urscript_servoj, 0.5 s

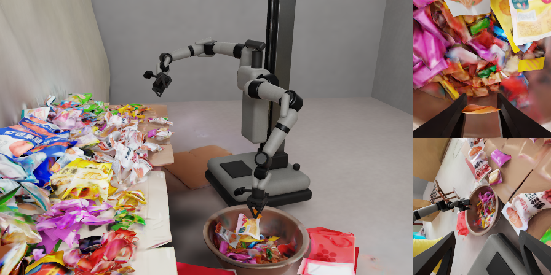R joints -88 57 -81 -73 100 48 -59, 469 -175 165, 17 89 -43, 47 -46 -76, 67. L joints 8 94 -29 -98 21 17 -32, 222 524 -262, 1 1 -100, -77 -64 -2, 32. Camera 901 1768 613, -31 -88 -34, -94 33 0
servoj([-1.5376, 1.0020, -1.4050, -1.2784, 1.7382, 0.8439, -1.0333]) # right
rq_move(65) # right
servoj([0.1355, 1.6486, -0.5016, -1.7104, 0.3703, 0.2953, -0.5527]) # left
rq_move(165) # left

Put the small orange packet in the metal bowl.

rq_move(62) # right
servoj([0.1657, 1.2593, -0.4010, -1.3253, 0.0704, 0.1897, -0.6487]) # left
rq_move(180) # left
